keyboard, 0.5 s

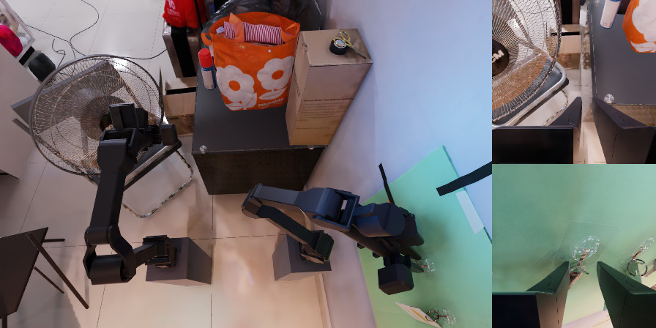R 366 573 59, 85 33 -41, -31 -32 -89, 26. L -310 640 461, -4 68 73, 100 -1 7, 10. Camera 911, -1 88 47, 100 1 0

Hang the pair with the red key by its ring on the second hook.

R> a12 r4 w5 x1
